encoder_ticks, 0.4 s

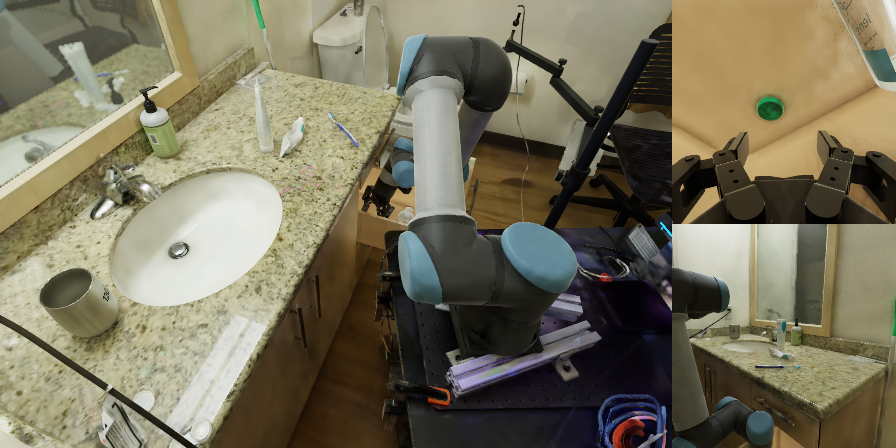R joints -274 -22 94 -147 -69 54, 567 186 -350, -21 37 -90, -87 -50 0, 62. Camera -353 322 618, 67 -1 -74, -1 -100 0
-1065,1798,3115,375,1260,2659,62

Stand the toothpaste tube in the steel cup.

-1095,1741,3108,432,1279,2685,62
